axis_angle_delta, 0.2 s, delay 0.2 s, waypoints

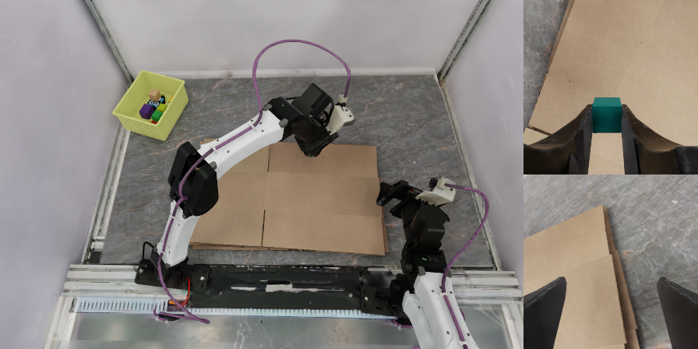R 275 -288 117, 97 -1 -24, -10 -92 -38, 85. L 365 -56 149, 29 -47 -83, -88 -48 -3, 24. Camera -166 -6 977, 46 10 -88, 13 -99 -4

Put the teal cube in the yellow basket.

right position: 0.0 0.0 0.0; rotation: 0.10 -0.96 0.27 0.1
left position: 2.9 5.5 0.3; rotation: -0.01 -0.81 0.59 4.3; gripper: 0.0
